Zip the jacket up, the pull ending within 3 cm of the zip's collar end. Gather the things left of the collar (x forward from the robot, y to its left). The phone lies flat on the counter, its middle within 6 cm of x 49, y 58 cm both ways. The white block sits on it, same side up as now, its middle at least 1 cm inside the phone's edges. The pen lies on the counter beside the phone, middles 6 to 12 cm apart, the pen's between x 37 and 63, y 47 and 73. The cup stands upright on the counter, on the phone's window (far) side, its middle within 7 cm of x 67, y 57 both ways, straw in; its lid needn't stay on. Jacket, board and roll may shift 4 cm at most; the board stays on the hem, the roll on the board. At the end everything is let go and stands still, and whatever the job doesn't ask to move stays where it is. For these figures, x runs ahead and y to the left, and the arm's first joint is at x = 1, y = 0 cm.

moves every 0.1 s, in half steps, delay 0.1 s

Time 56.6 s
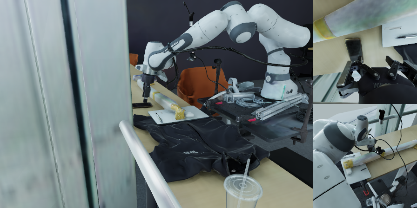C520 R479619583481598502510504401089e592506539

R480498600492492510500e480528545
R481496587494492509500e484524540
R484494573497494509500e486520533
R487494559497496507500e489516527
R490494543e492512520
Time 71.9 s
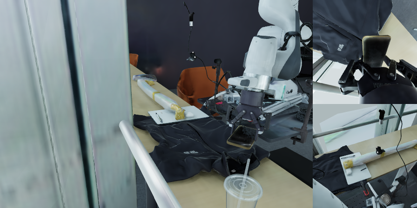C520 R574602427487597479585500448077e629470519

R537524444497440499490
R540526437497452499490
R542528430497462499490
R542528433499472498490
R545528427500480500490
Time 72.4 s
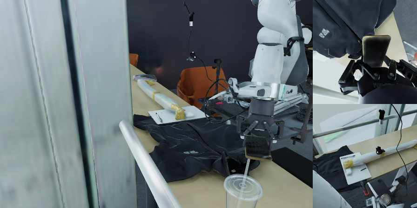C520 R582607416493597475596500472077e626476515

R545530424500488500490
R547530423502492499490
R545536424
R539542426
R533544427
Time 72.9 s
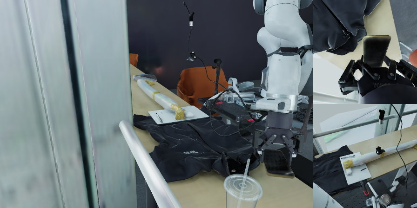C520 R592613402495596474597499478077e627484508

R526556432
R521562435
R516564441
R506548459
R502542467
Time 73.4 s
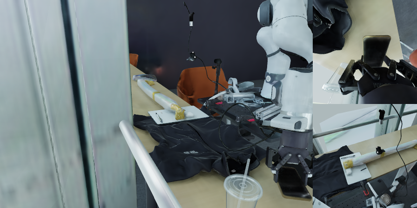C520 R598624392495596474598499478077e630496500

R498538475
R498532479
R499530484
R498528489
R498524494
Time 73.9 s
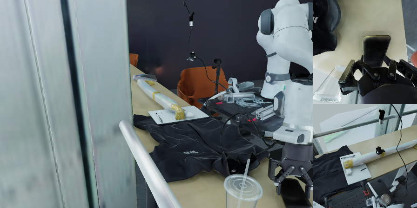C520 R598631388495596474598499478077e630503497

R497520495
R498516497
R498516497
R498514497
R498512497
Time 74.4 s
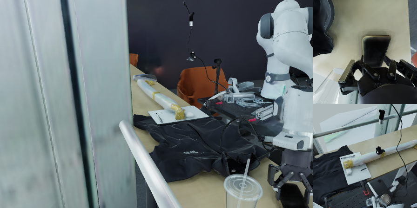C520 R598635388495596474598499478077e630507496

R496508498
R497504499
hold
hold
hold
R498500501503500501514
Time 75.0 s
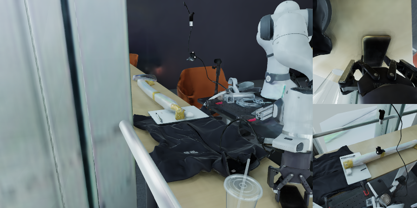C520 R598636388495596474598499478077e630508496

R500500500503500501513
R500500500503500501513
R501502502503500501506
R501504504
R501504504
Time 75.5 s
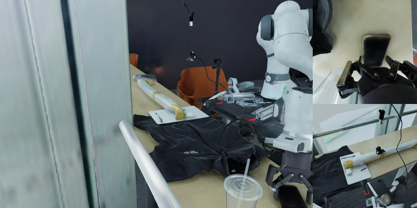C520 R598635387494597475598500478089e631508496

R499504503
hold
hold
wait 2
R497458509
R493418522
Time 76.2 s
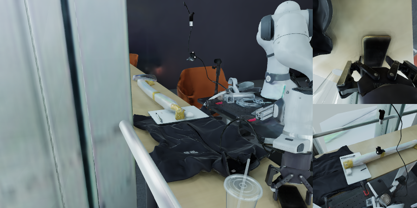C520 R598636388494597475598500478089e630506496

R481398558
R473392600
R473404624
R480418632
R492428624
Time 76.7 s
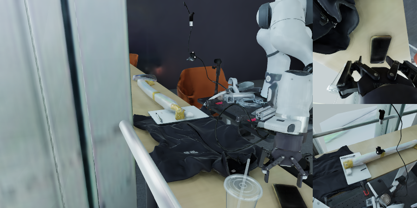C520 R589621397492597476597501475089e628494502

R499438616498494497500
R500444615496494498500
R501448613496494498500
R498454615497502499500
R496458616497512499500
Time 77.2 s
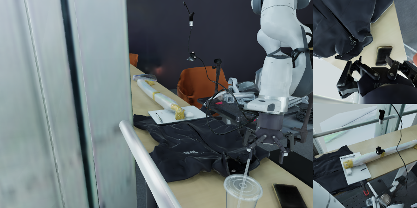C520 R584614414493597477596501473089e625481512

R497462613497518499500
R495468614497524499500
R493472615496528498500
R492476614494530499500
R492478614494532499500
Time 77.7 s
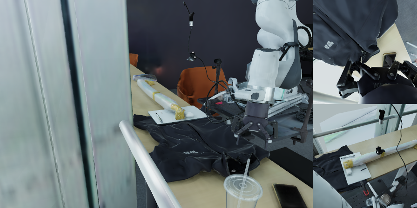C520 R579612432489597478592501460089e626472519

R492478614494532499500
R494478613494532499500
R494476610494532499500
R494476610494532499500
R493478608494532499500
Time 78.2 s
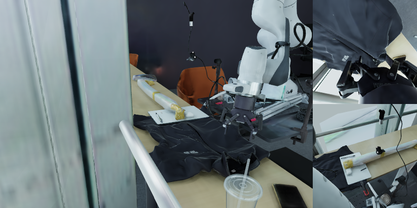C520 R573612450485597481582502443089e627467524

R493478608494532499500
R493478608494532499500
R495478607494532499500
R495478607494532499500
R493478608496532501500
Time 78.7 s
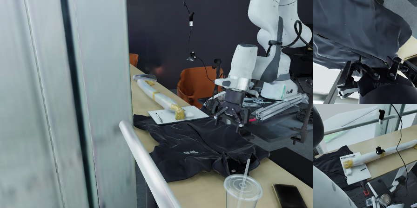C520 R568612468482597484570502428089e628463528

R492480607496532501500
R493480604496532501500
R494480603493532500500
R495480600493532500500
R494480603493532500500
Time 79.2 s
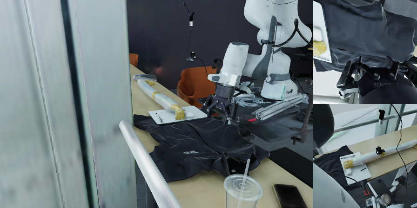C520 R562611486479597488555502416089e628460532

R493480604494534502500
R493480601494532502500
R493482601494532502500
R495484600494532502500
R492484599494532502500
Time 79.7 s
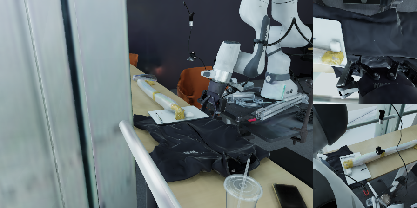C520 R556611504476597493537502407089e627459537

R492486599494528502500
R491488598494522502500
R491488598494518502500
R490490596494512502500
R490492593494504502500
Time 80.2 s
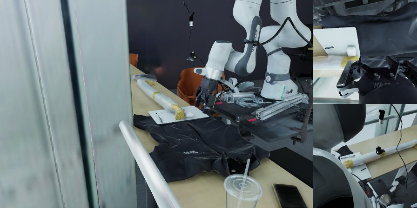C520 R551612522476597496522502402089e624459543

R493492587
R501490559497496502500
R504490548497494502500
R506492537497494502500
R507492532497494502500
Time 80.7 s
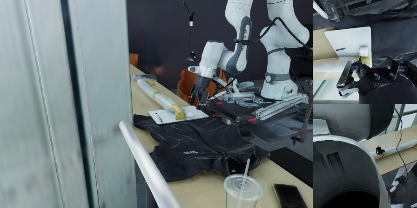C520 R547613534476597496519501402089e619459551

R503492534498494504500
R502492532498494504500
R503492527498492504500
R505494521498492504500
R503494519498494504500
